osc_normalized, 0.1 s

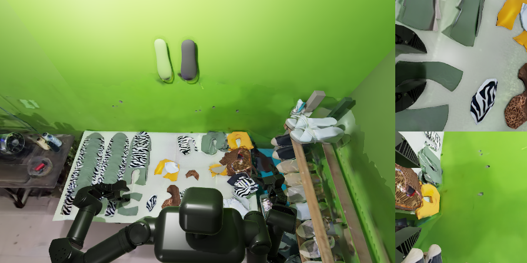R 370 -328 233, 93 26 -26, 27 -96 -1, 94. L 233 446 12, 11 -42 -90, -97 -23 -1, 50. Camera -91 15 1328, 52 1 -85, 3 -100 1

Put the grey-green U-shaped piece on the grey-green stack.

[0.000, 0.000, 0.000, 0.000, 0.000, 0.000, -1.00, -0.002, 0.000, 0.002, 0.000, 0.000, 0.000, 0.07]
